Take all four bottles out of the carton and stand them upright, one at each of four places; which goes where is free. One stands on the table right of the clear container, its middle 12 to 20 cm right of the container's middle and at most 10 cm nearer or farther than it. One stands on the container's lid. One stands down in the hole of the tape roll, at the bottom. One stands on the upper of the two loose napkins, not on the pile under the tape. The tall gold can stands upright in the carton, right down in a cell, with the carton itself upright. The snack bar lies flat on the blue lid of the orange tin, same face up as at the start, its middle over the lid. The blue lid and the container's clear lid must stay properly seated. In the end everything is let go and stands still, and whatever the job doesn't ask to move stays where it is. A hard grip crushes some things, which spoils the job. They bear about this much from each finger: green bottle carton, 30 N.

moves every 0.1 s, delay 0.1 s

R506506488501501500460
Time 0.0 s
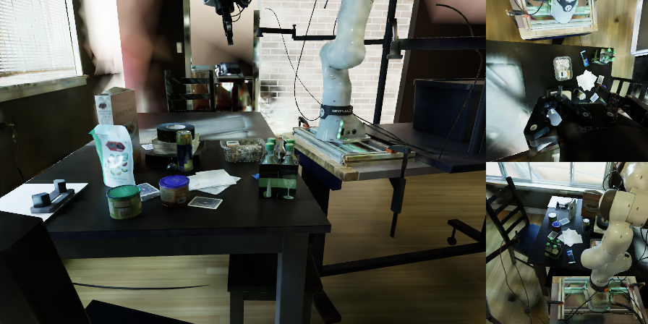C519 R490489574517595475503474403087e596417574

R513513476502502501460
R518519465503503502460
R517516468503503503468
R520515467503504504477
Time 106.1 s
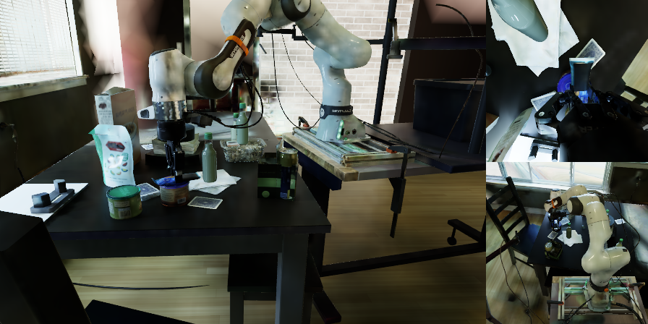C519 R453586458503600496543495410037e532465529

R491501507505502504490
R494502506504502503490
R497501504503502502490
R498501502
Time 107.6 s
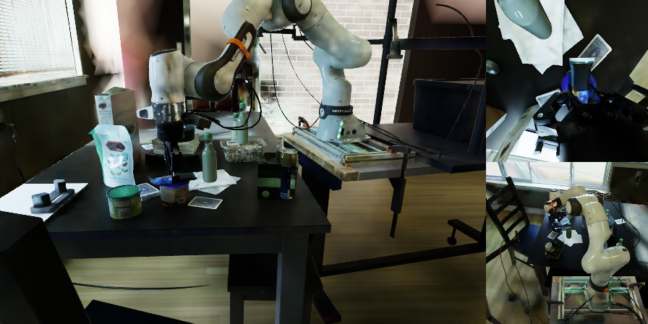C519 R451587460500600501541501409049e532465528

R501477500499500499512
R501456500
R502436499
R505423499
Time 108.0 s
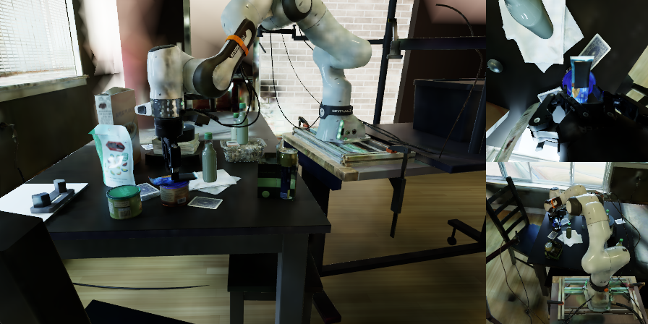C519 R449580460499600501540501408065e533462529

R507419500
R509420500
R510445500
R510470500498499498500
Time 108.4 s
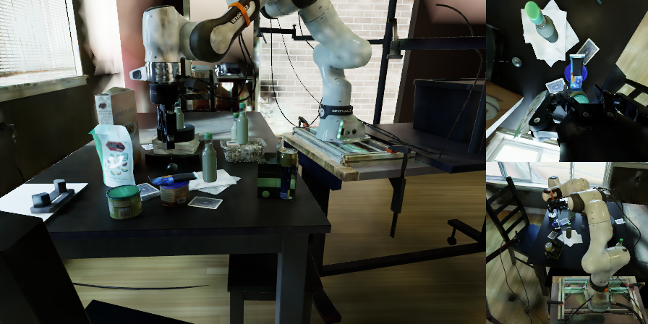C519 R449557460498600502539502408065e537454531

R509491500498498498500
R509502499498498498500
R509503499498498498500
R508502499498498498500
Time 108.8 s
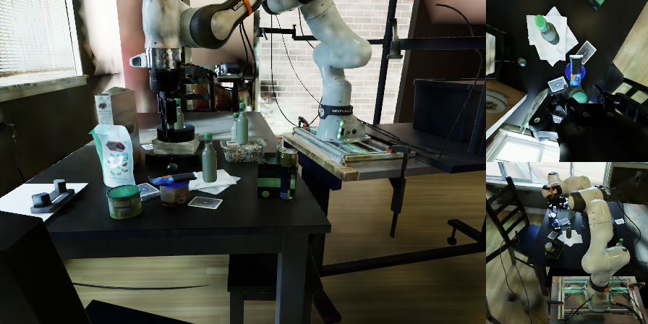C519 R449554460498600502539503408065e539451532

R506500498498498498500
R504499499
R502498500
R501498500
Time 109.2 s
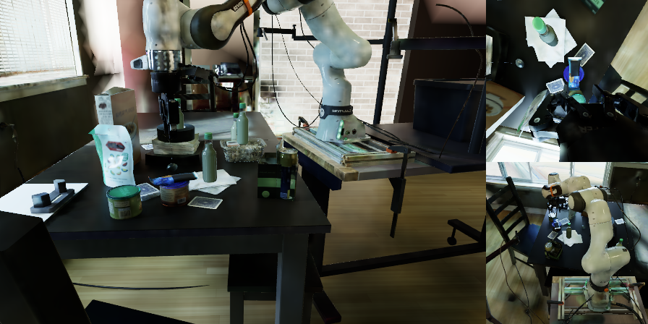C519 R451555460500600501541501409065e539451532

R500497500
R500498500
hold
hold
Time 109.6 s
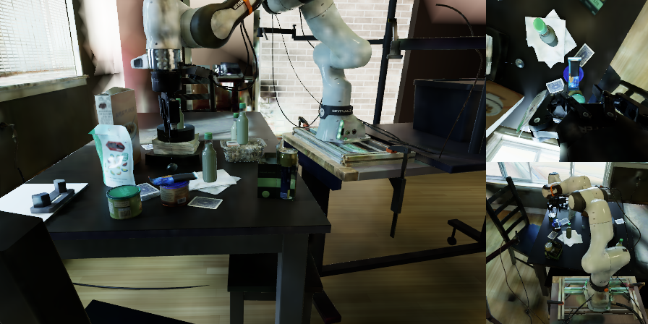C519 R451554460501600501541500409065e539451533

hold
hold
hold
hold
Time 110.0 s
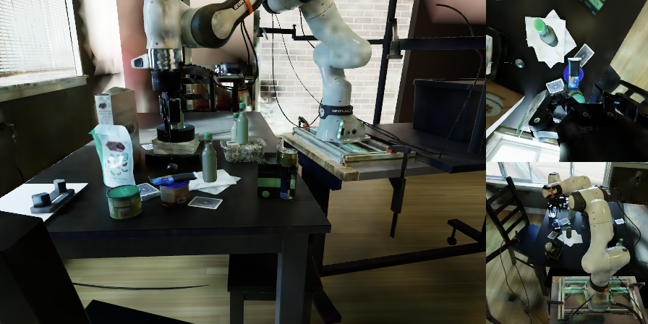C519 R451554460500600500541500409065e539450533

hold
hold
hold
hold
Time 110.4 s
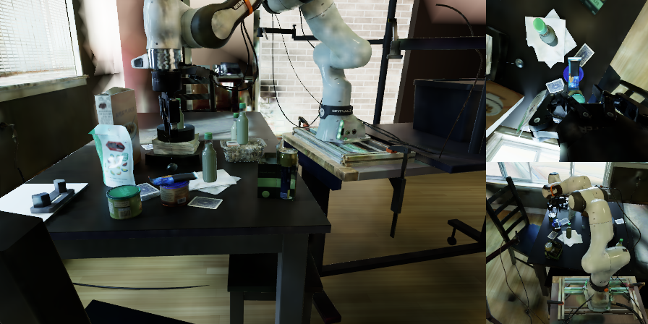C519 R451554460500600500541500409065e539450533

hold
hold
hold
hold
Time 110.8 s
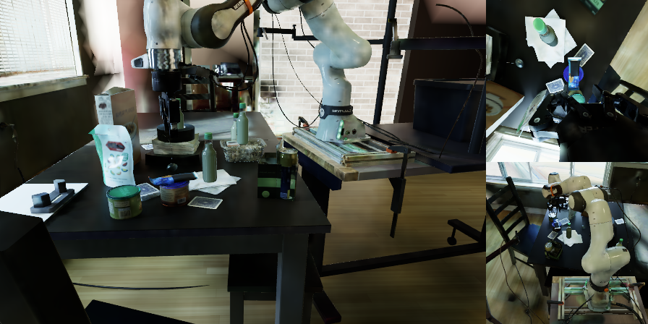C519 R451554460500600500541500409065e539450533

hold
hold
hold
hold
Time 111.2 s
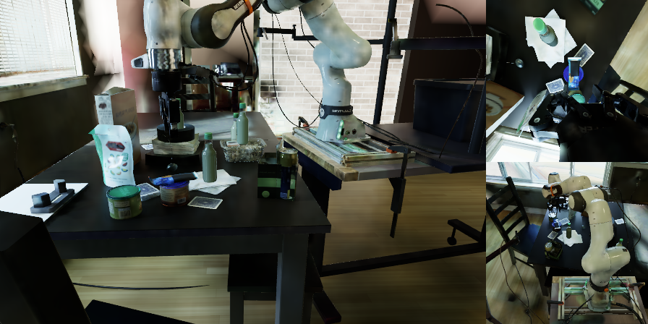C519 R451554460500600500541500409065e539450533

done
